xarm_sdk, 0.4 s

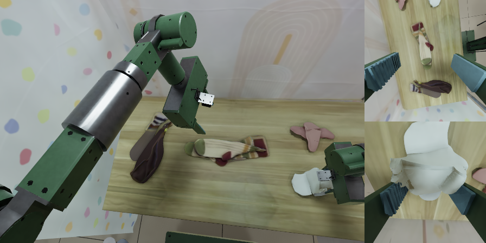R 393 -343 68, 0 -9 -100, 100 7 0, 59. L 496 49 281, -6 -34 -94, -98 18 0, 86. Camera 221 16 817, 42 15 -89, 11 -99 -12
right.set_servo_cartesian([393.2, -342.9, 67.5, -179.8, 4.9, 94.0])
right.set_gripper_position(588)
left.set_servo_cartesian([495.8, 48.7, 280.8, -179.8, -19.9, -100.3])
left.set_gripper_position(848)

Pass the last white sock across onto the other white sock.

right.set_servo_cartesian([394.7, -366.0, 54.6, -179.6, 8.6, 94.1])
right.set_gripper_position(544)
left.set_servo_cartesian([495.8, 48.6, 280.6, -179.8, -19.9, -100.3])
left.set_gripper_position(850)
